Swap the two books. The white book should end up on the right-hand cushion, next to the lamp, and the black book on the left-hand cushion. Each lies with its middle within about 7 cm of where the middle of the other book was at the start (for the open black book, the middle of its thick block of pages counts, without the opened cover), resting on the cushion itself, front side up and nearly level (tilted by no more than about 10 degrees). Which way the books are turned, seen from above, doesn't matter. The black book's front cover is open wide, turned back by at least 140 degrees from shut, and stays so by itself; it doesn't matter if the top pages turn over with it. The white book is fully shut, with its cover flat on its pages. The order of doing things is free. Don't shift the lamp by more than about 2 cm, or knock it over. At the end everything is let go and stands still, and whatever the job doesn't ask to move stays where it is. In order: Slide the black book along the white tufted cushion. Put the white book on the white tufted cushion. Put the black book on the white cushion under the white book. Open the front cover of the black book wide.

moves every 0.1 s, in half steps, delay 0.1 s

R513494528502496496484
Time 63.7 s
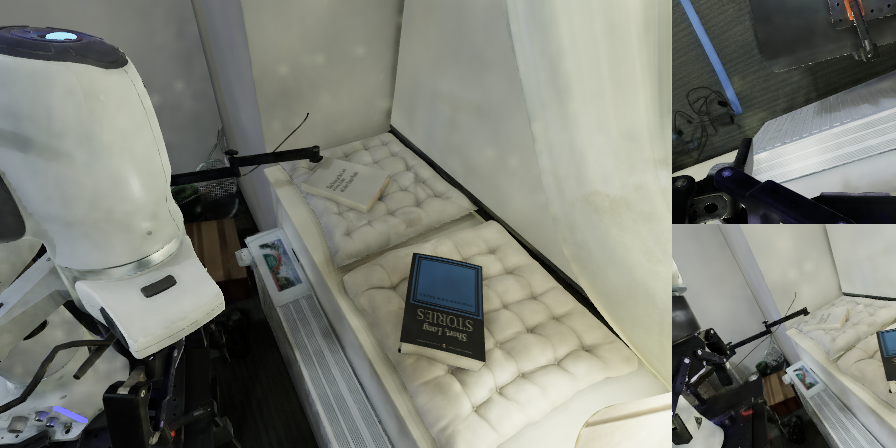C544 R460598286498599484500516599101e345509312

R527490552504492495484
R539484578506488491487
R537484570506490491500
R542480573507490490500
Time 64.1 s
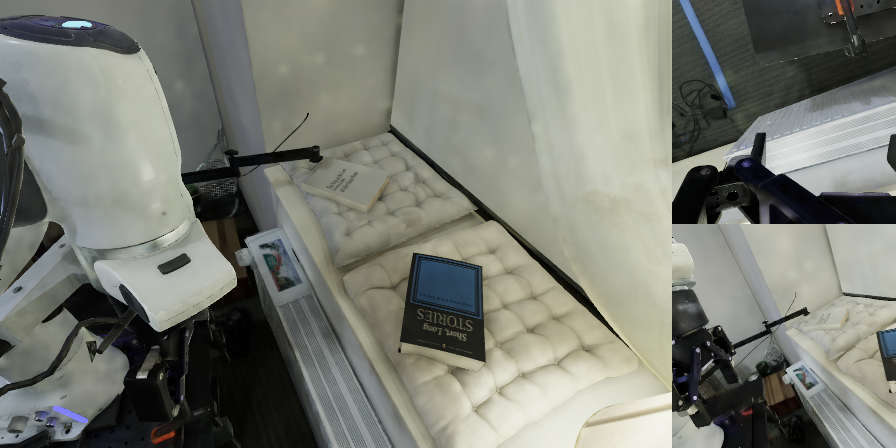C544 R461598291499599485496515599085e345509311

R548478577509490488500
R553474588509490488500
R544478572507492490500
R545480574507492490500
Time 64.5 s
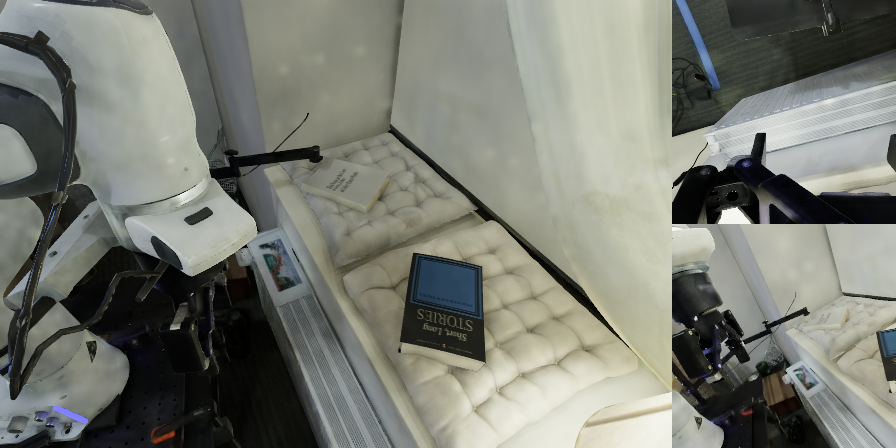C544 R466596301505599488491512599085e345509309

R548480577507492490500
R553478588510490490500
R547482572507492492500
R548480574507492492500
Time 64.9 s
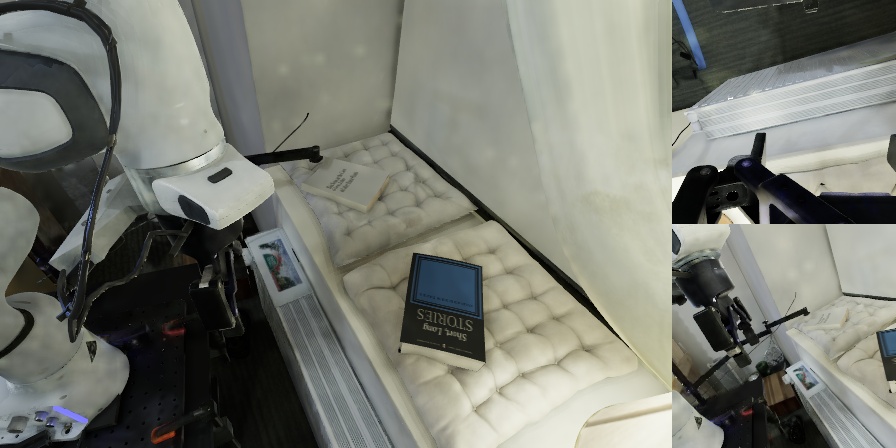C544 R472593313511599492485510598085e348508307

R550480580508492491500
R554478589510490490500
R545482574508492491500
R546482575507492492500
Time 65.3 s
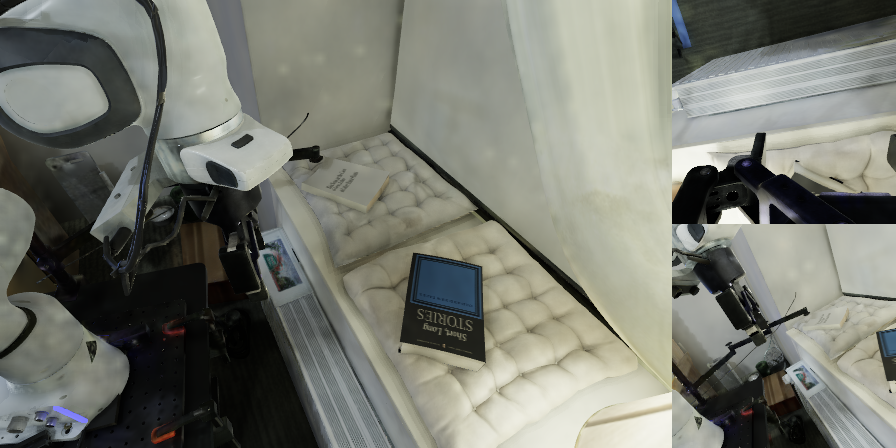C544 R477591322514599495480508598085e351506306

R548480581508492491500
R554478592510490490500
R545482576508492494500
R546482578508492494500
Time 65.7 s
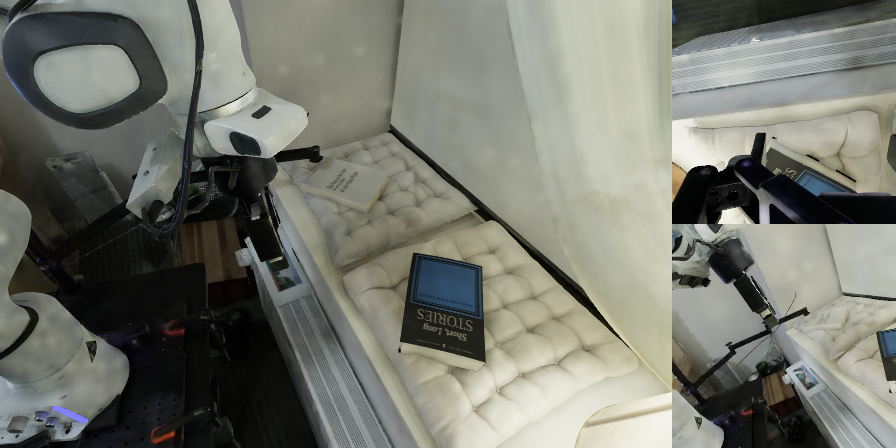C544 R482589332519598499475506597085e355504305

R550480583508490491500
R555478594510490490500
R546482578510492493500
R546482581510492493500
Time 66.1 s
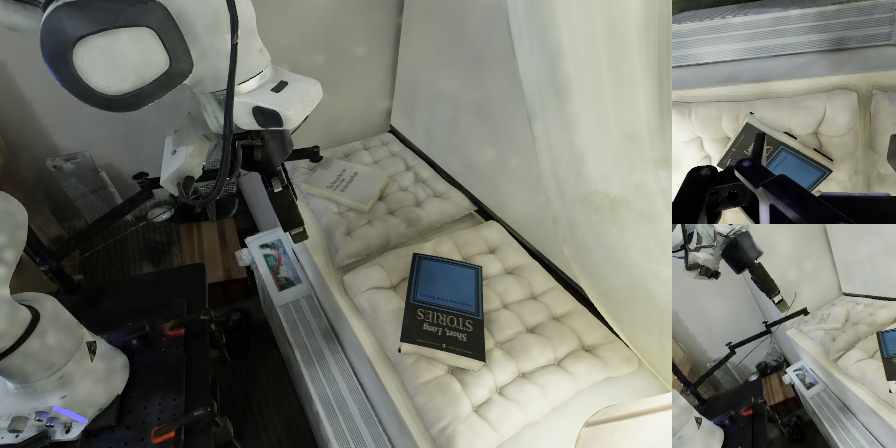C544 R488587344523597503469504595085e361502306

R550480583510490493500
R552478589508490491500
R543482578507492492500
R541484572508492494500
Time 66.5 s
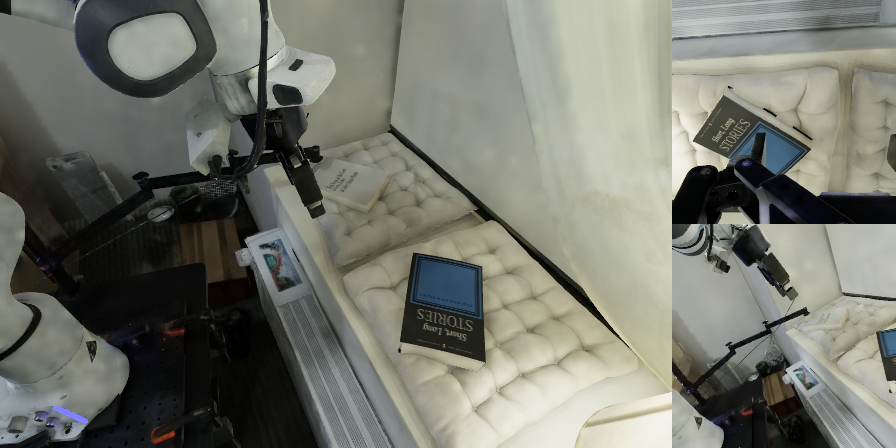C544 R493585354527596507464503593085e367500307

R538486564508494494500
R534484559508494494500
R532486553506494495500
R528486547508496497500
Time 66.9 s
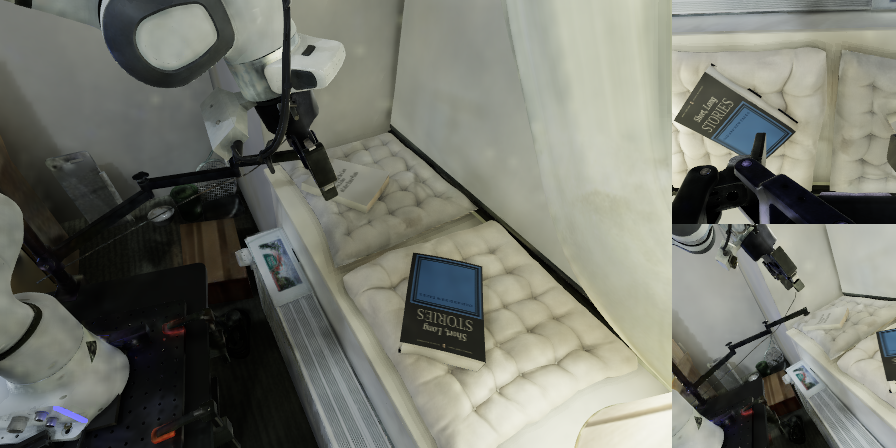C544 R497584361529595510461503592085e371499308

R524488542508496497500
R522488536508496497500
R521488534505496496500
R520488533505496496500
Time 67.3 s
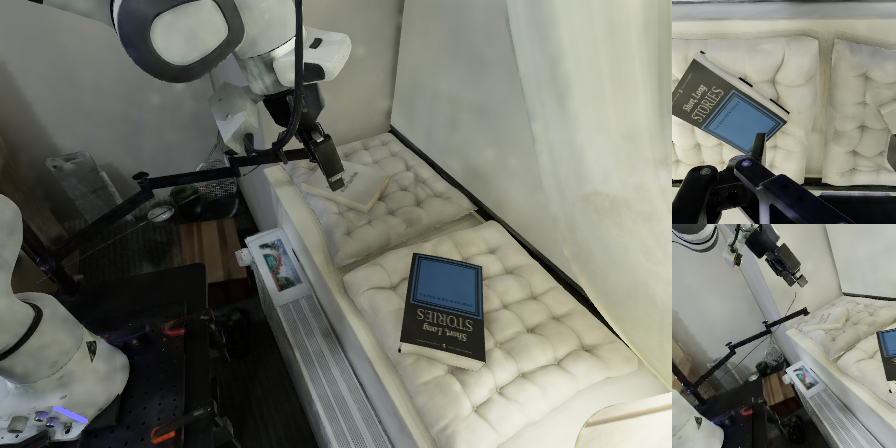C544 R499583366530595512459502591085e374498309

R518488534505496496500
R517490530505496496500
R515492524
R512494519
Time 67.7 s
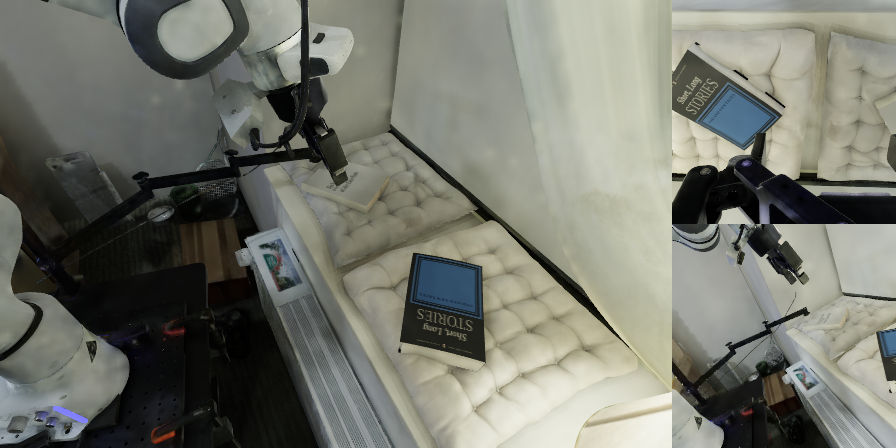C544 R500582368531594512458502591085e375498310

R509494516
R509492516
R508492514
R506496508
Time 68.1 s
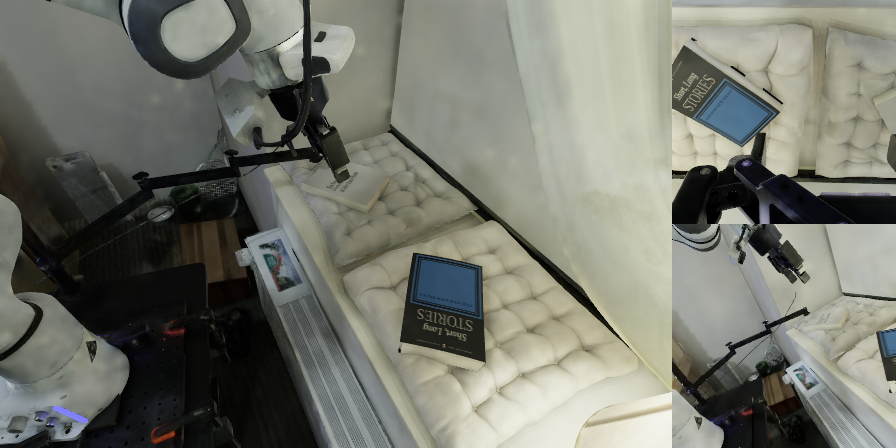C544 R501582369531594514458501591085e376498310

R504498505
hold
hold
hold
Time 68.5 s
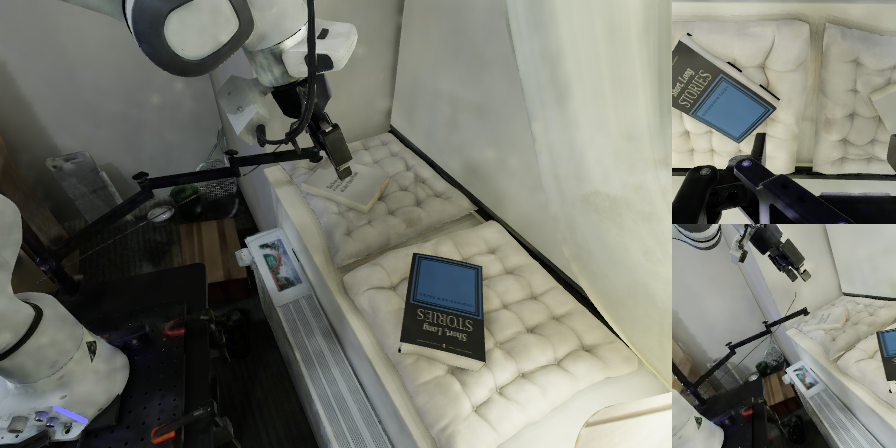C544 R502581370531594514457500590085e377498311

hold
R516522498499516498500
R533546500499532496500
R549566498498544494500
R558582497494550492500
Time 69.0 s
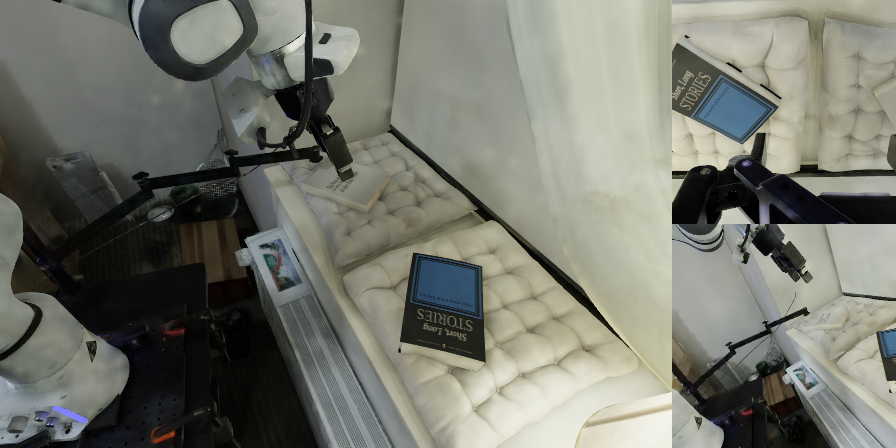C544 R504583371533593514464499593085e379497312

R562586493494554492500
R564584495494554489500
R566578495494556489500
R568574497494554489500
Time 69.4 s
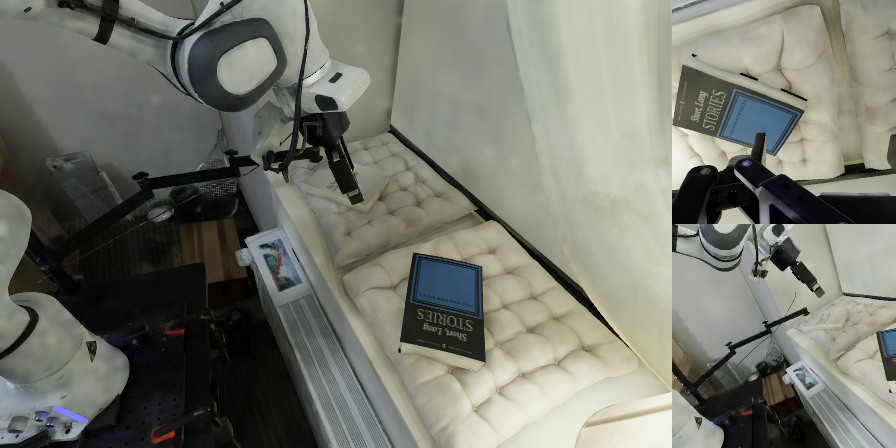C544 R510595371537593504485502599085e387497318

R569572498497554490500
R570572500497554490500
R572574499497556490500
R572576499496556488500
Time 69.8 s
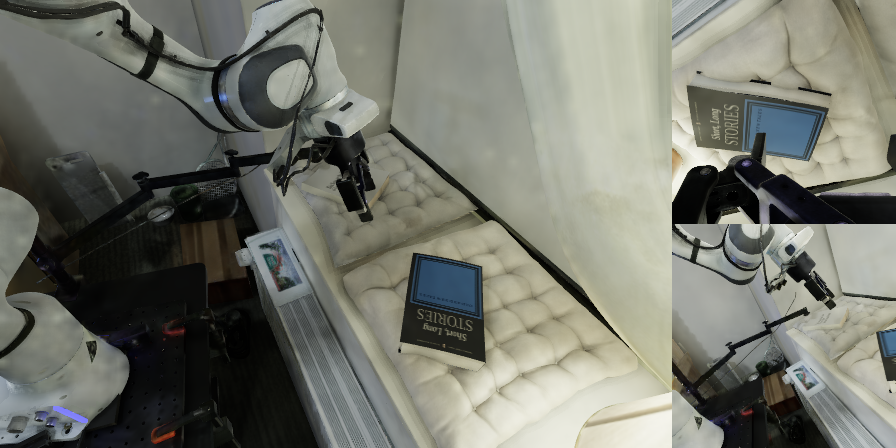C544 R519607372541591492514503599085e403499323

R571576494494556489500
R571574494493556490500
R571572494493556490500
R572570496492556489500
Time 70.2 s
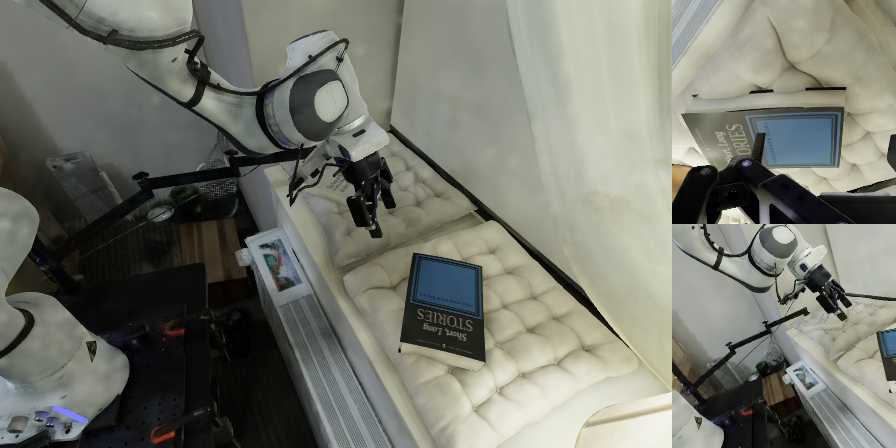C544 R527619372540590481540501592085e419503325

R569564496490554487500
R565558494489548488500
R558546491489542488500
R546526488490530490500
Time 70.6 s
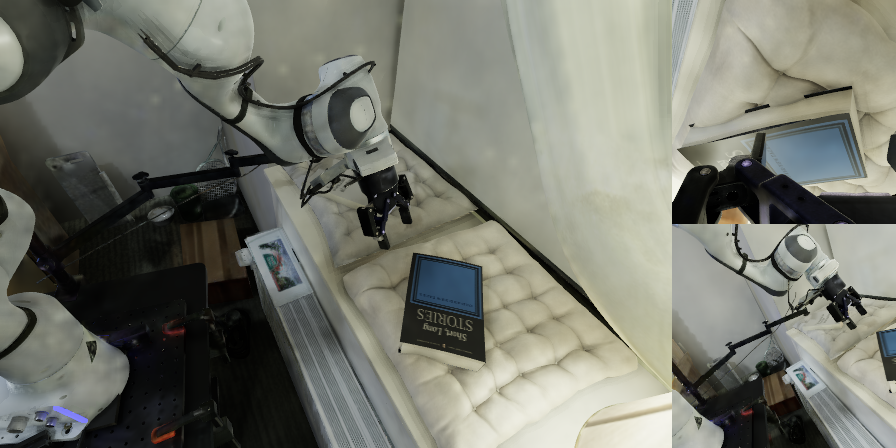C544 R534629373537589472559501581085e431510329

R539516486490524490500
R535510484490522490500
R531506482488520491500
R530506483488518491500
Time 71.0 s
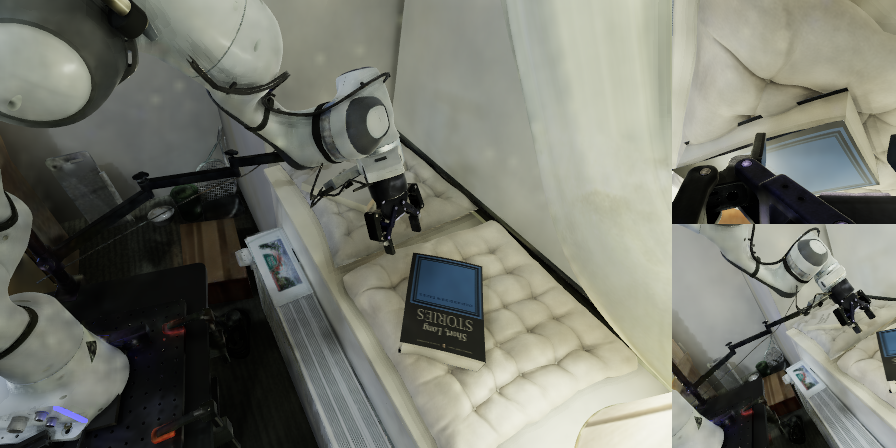C544 R538635374534588468568500573085e438516332

R527506482488516491500
R525504484488516491500
R524504482488516491500
R524502482488516491500
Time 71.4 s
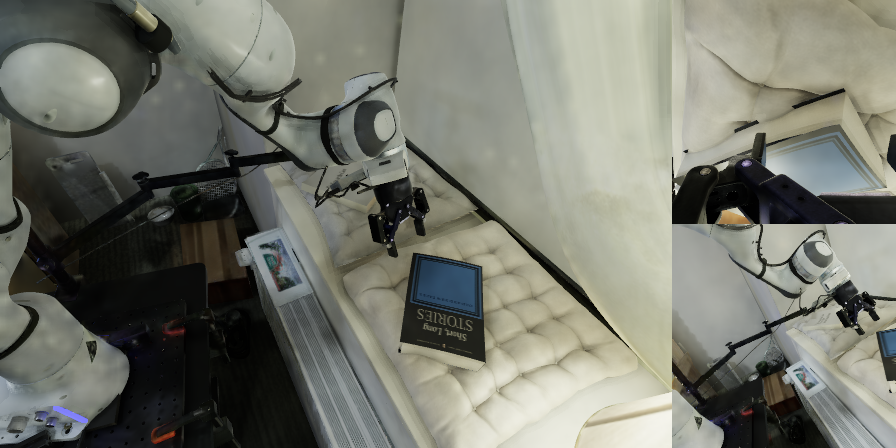C544 R541638374532588465574500568085e441519334

R520498483490512493500
R517492482490508493500
R514488482490506493500
R510486480490506493500
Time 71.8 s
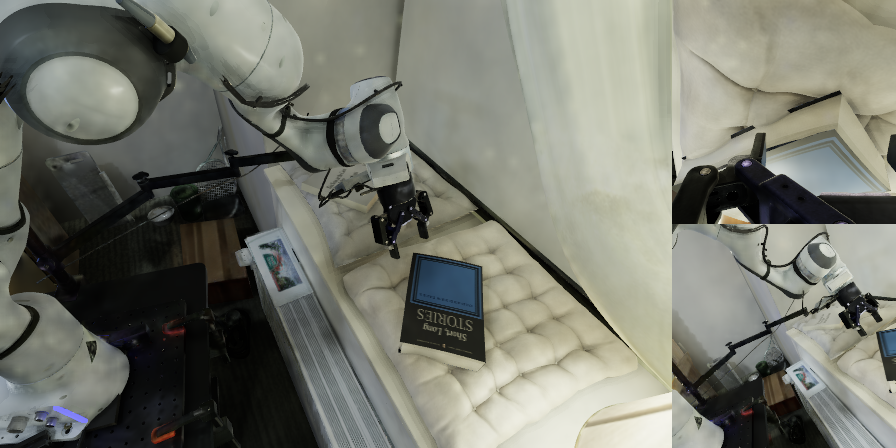C544 R542640375532588463576500565085e443521335

R510484480490506493500
R507484480490504493500
R506486485491502494500
R504490489495502496500
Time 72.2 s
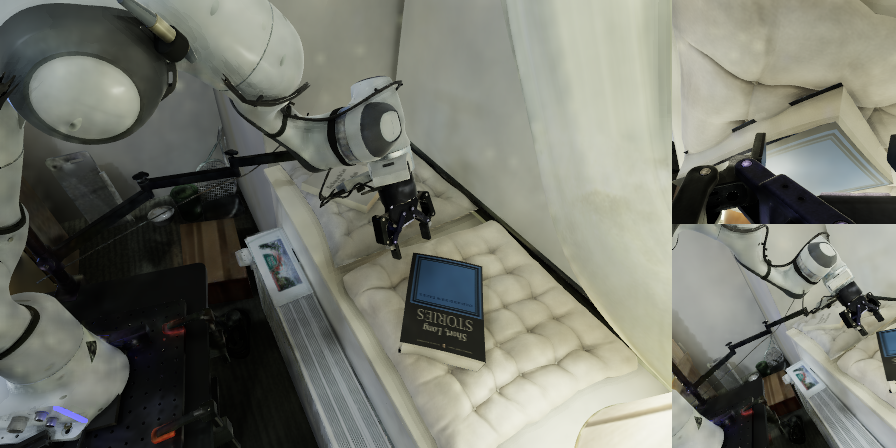C544 R543639373532586461577500564085e443521335

R502494493
R499496496
hold
hold
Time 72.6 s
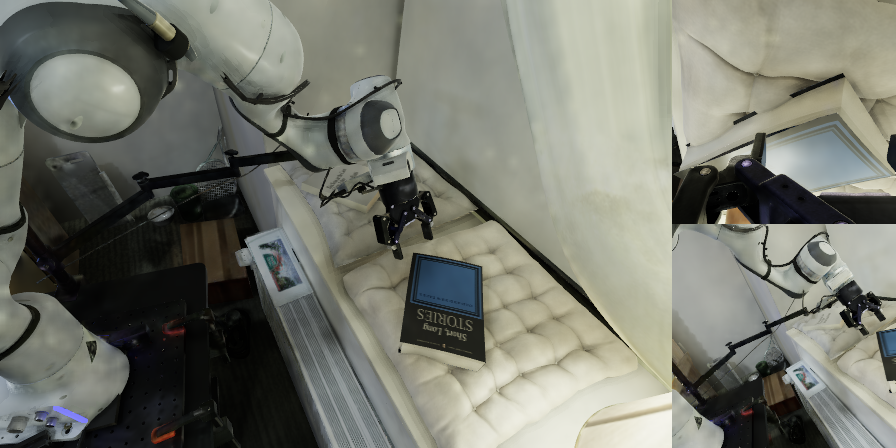C544 R544638372533585459578500563085e443522336

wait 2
R502528496
R507558492
R507560492
R509574496
R514576502
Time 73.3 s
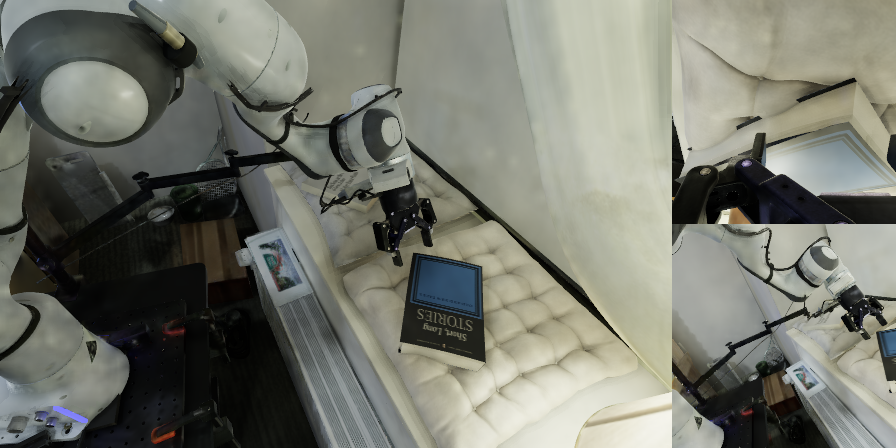C544 R544643370532584457578502562085e445523336

R520566500
R524556499506498498500
R534540489
R540526480506502498500
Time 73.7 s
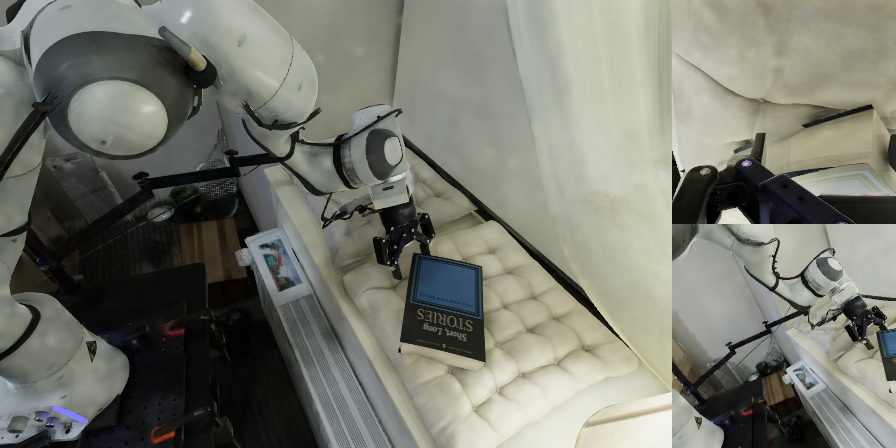C544 R544650368532584457578502562085e448527337

R547518460504510499500
R553516440504516499500
R555518426504522502500
R553520418504526502500
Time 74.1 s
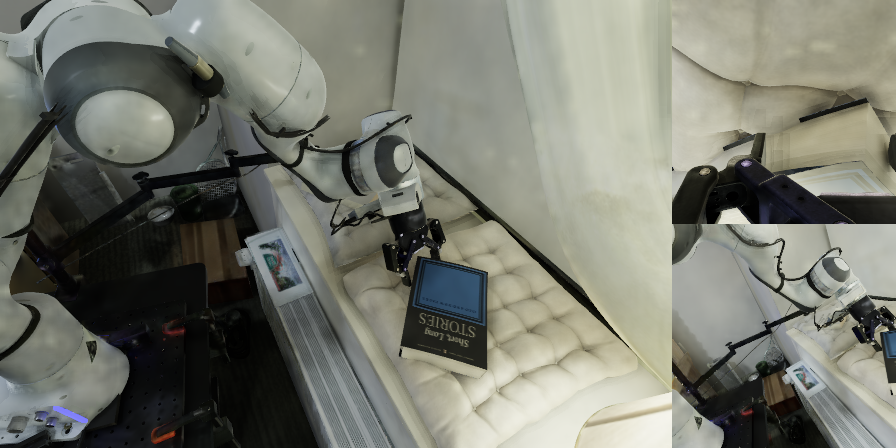C544 R550651363533583456580500560085e450529336

R548520417505528504500
R543520418504528505500
R539518418504530505500
R535518416504530505500
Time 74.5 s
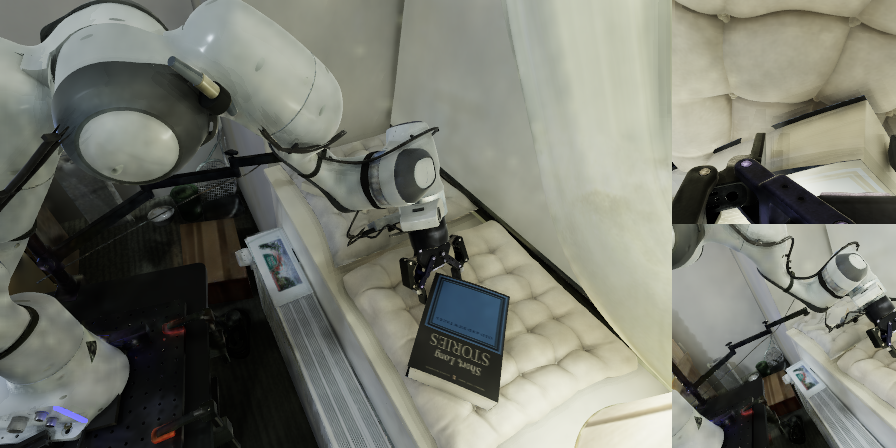C544 R556651353529583453586499551085e452531334

R532518416504528505500
R531518414505528506500
R527518412505528506500
R526518411505528506500
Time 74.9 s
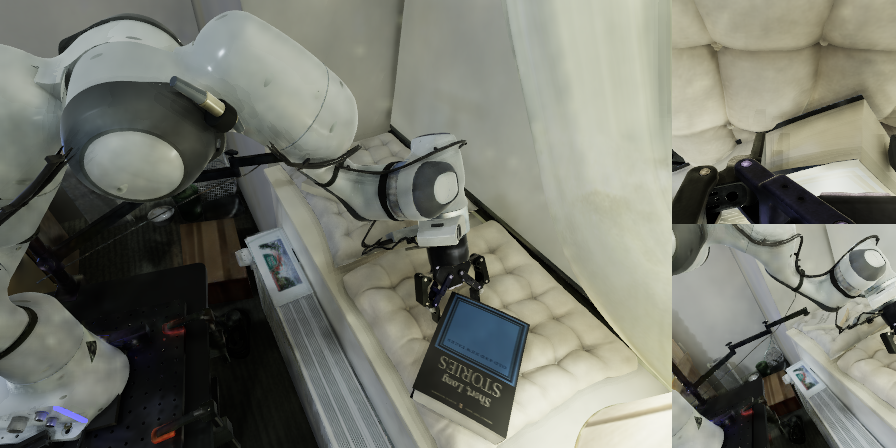C544 R561651341523583449592499540085e455534331

R521520414505526506500
R519520418505526506500
R513520438505520506500
R508518454505516506500
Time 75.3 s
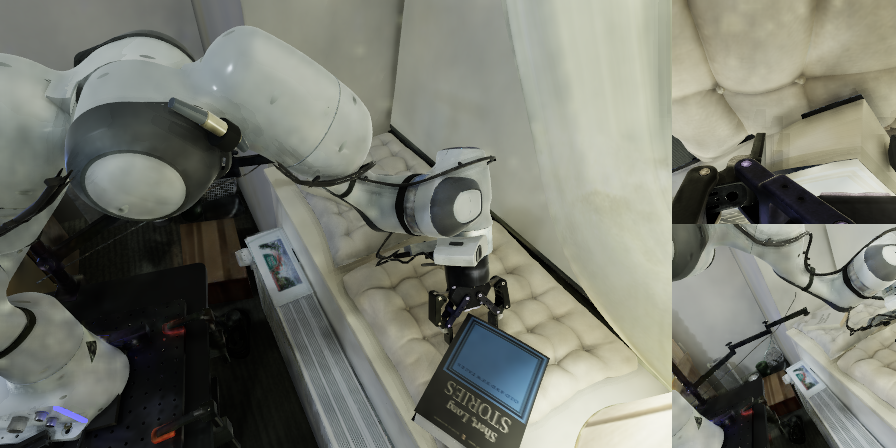C544 R565651327516583447596498527085e457537328

R503518478505510506500
R499516496505506506500
R494514515505500506500
R491512532504498505500
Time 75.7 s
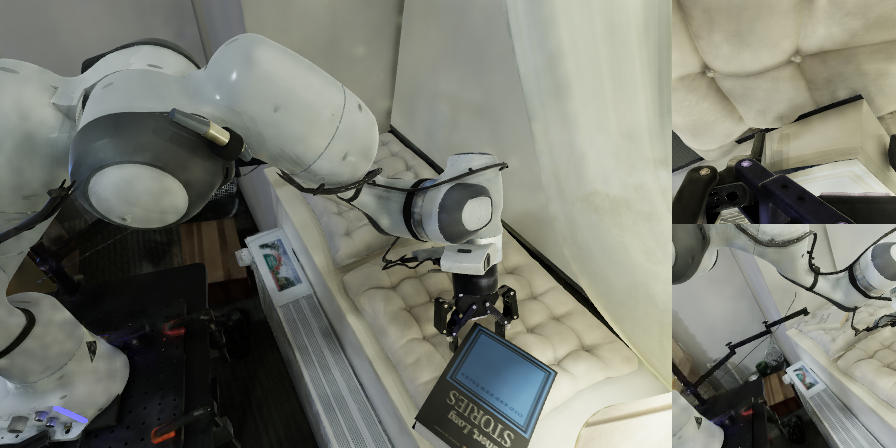C544 R566651324514583446597499523085e458538327

R482488563504496505500
R474462589504496505500
R467432610505498504500
R463406620506502505500
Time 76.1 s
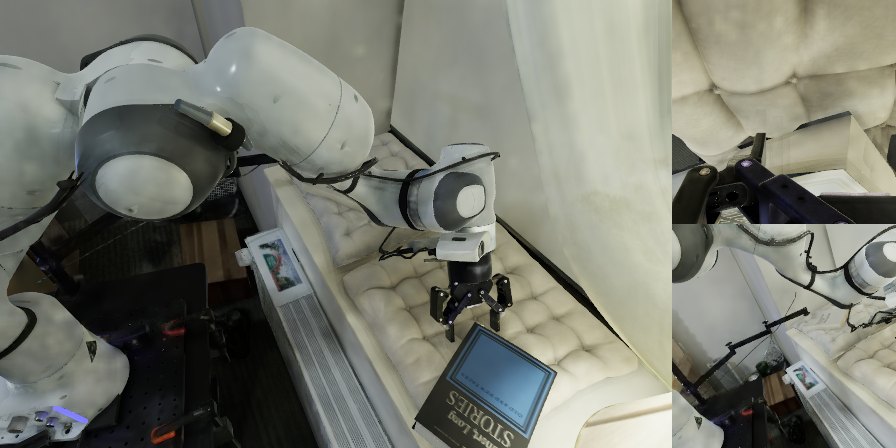C544 R565649331515583446597499525085e457537330

R469426588506504505500
R476456551506504505500
R485490516508504504500
R490510500509504506500
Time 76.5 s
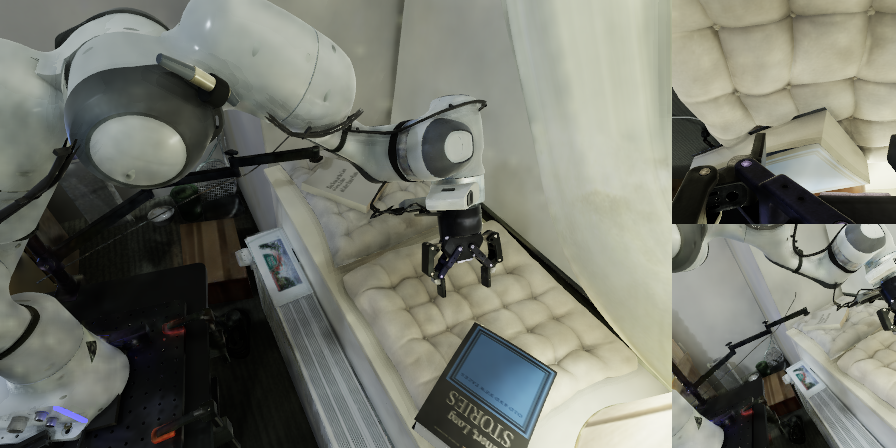C544 R562637344516582446597499526085e453533335

R489516498509504506500
R488516501508504507500
R491514504506502505500
R493510508505498504500
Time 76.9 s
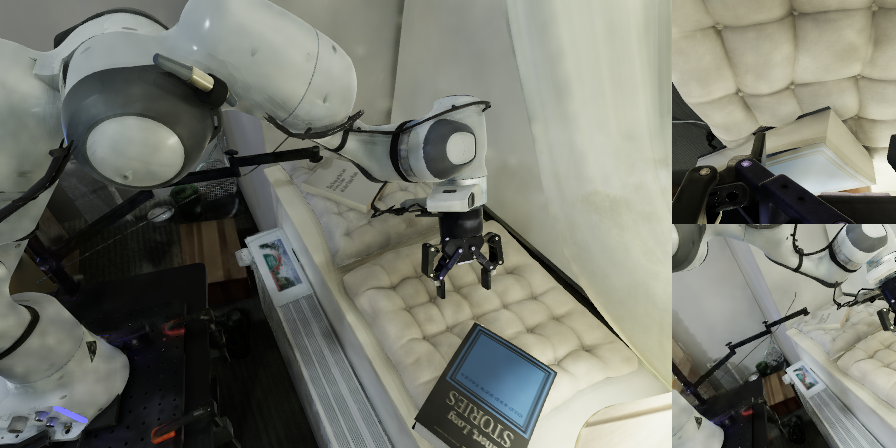C544 R561637344514584447597499524085e453533334

R495506506
R498504504
hold
hold
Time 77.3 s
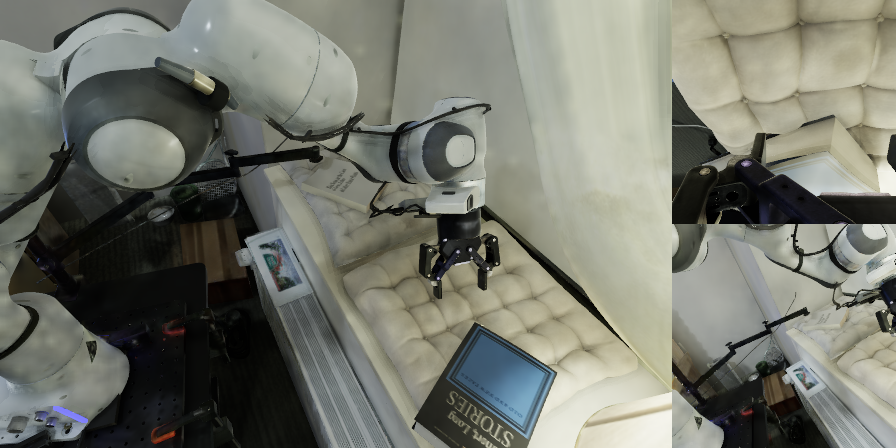C544 R560638344512585448597500524085e454533334

hold
hold
hold
hold
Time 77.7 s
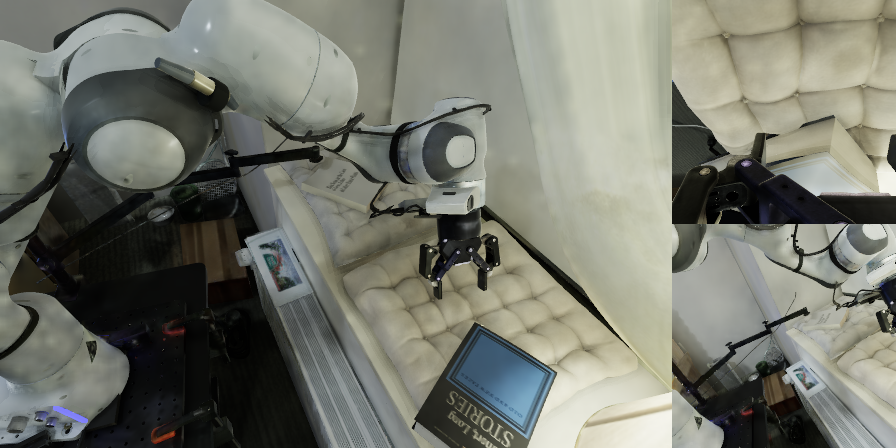C544 R560638344512585448597501524085e454533333

hold
hold
hold
hold
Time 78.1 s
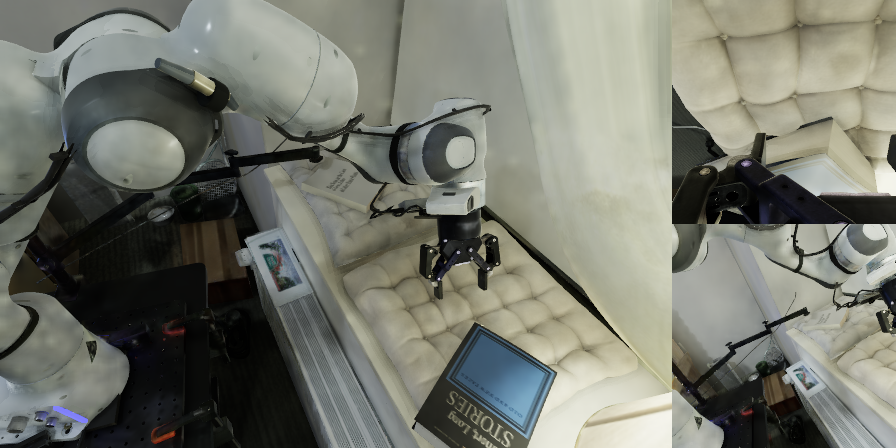C544 R561639345513585449597500525085e454533333

R492492526501486502500
R485490554502470503500
R478486577504458505500
R473482588501452504500
R470478587500448503500
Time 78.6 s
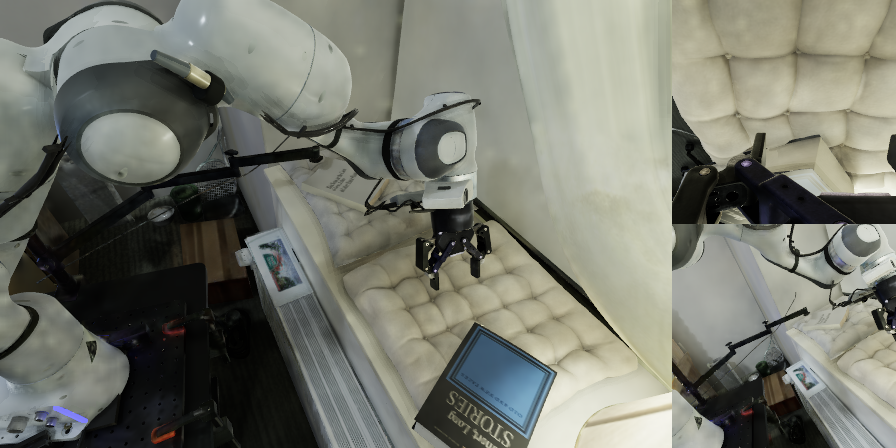C544 R559639353517587454593501537085e452531334

R472478583498446504500
R473480580498446504500
R476482578500446503500
R479482578498446501500
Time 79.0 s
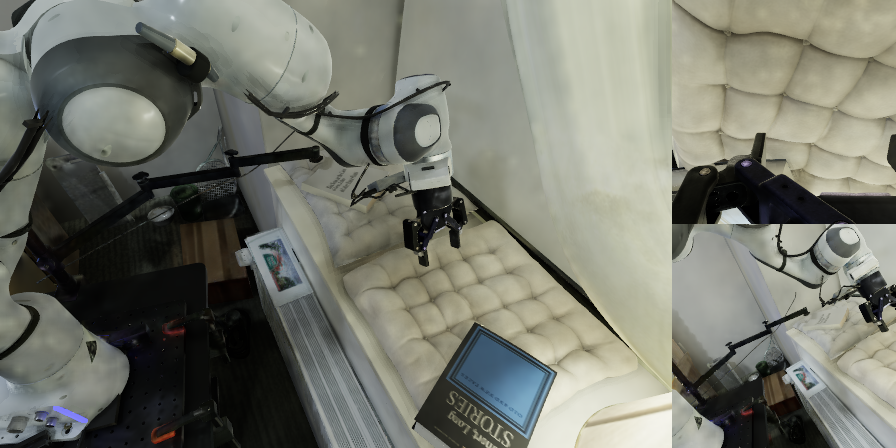C544 R555636368526589463580502560085e448527335

R479482578498446501500
R477482580498446501500
R478482581498446501500
R478484581498446501500
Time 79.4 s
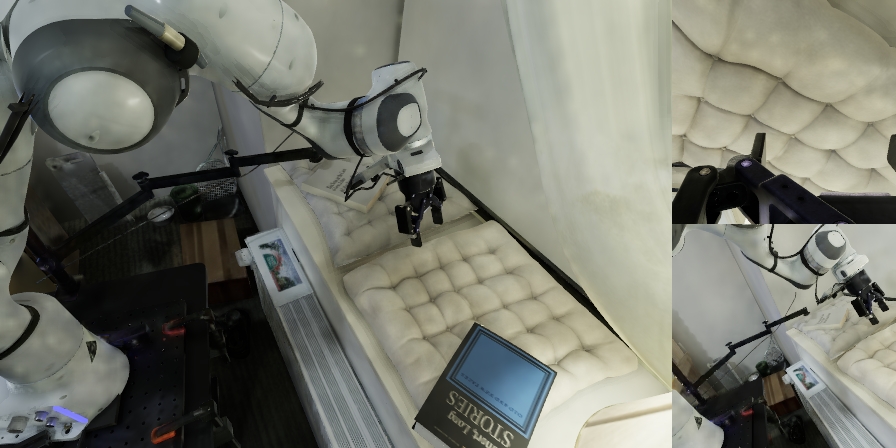C544 R551635382532591473561502579085e445524335

R480486580498446501500
R481488582498446501500
R481490582498446501500
R483492580500446500500
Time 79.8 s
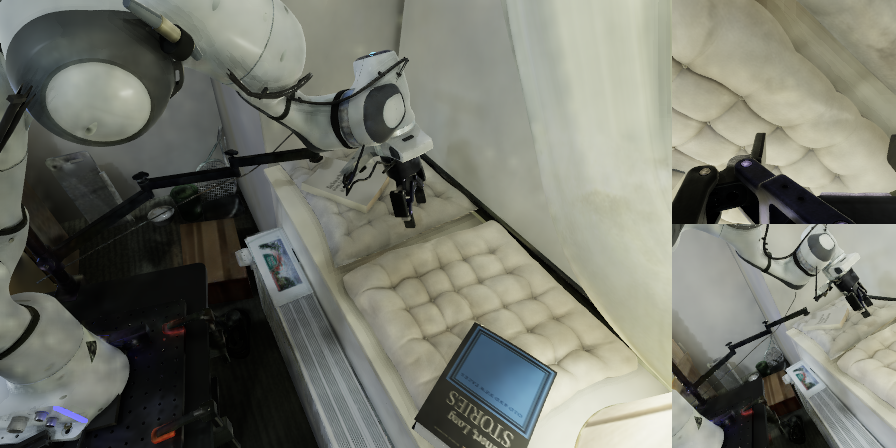C544 R547633395536592485537501593085e444522336

R484496582499446498500
R484500582499448498500
R484502582497448500500
R486508585497448500500
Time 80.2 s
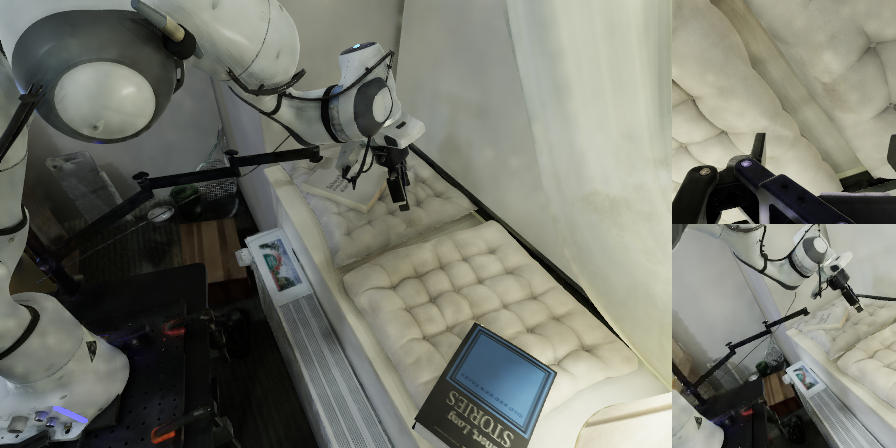C544 R543632409537593496511500599085e443522337

R489512588499446498500
R491520592499446498500
R495522594499446498500
R499526596499448498500
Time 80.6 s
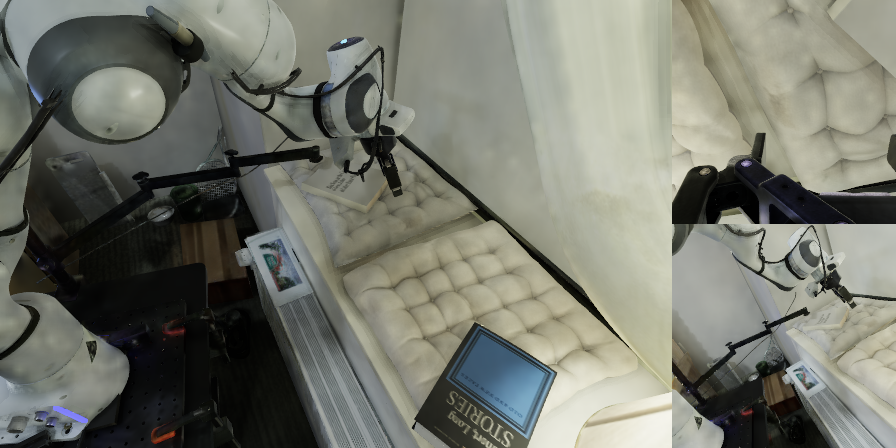C544 R538632420537593505487500599085e443523338

R503524598499448498500
R506526601500448497500
R507528602500448497500
R505528604500448497500
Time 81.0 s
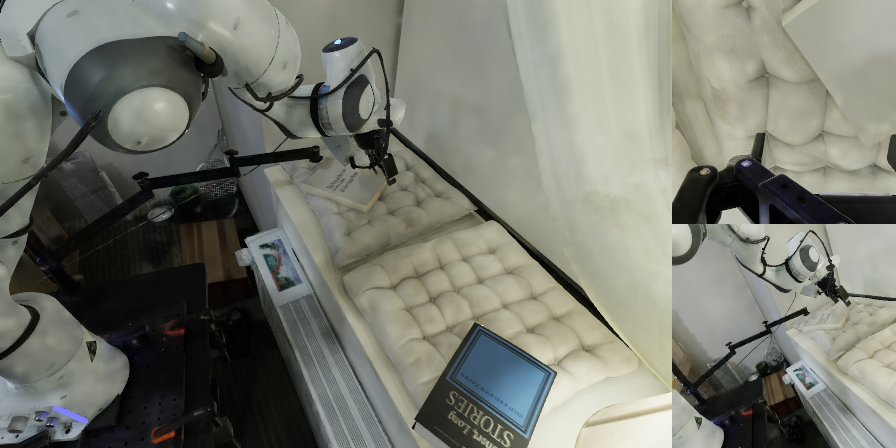C544 R532634435533593516458499591085e446527340

R506530605500448497500
R506530605500448497500
R508530607500448497500
R507530602500452497500
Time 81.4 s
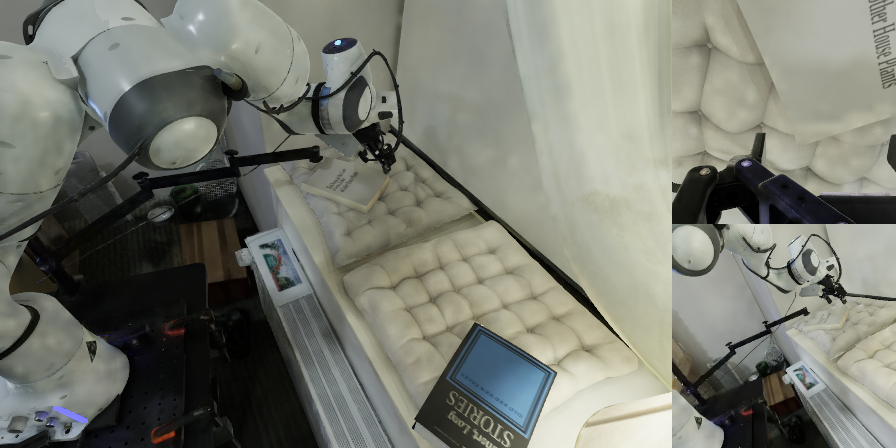C544 R529636449527593524435499576085e450533343

R508530591500458497500
R510528577499466498500
R517526552497478500500
R517524542497484500500
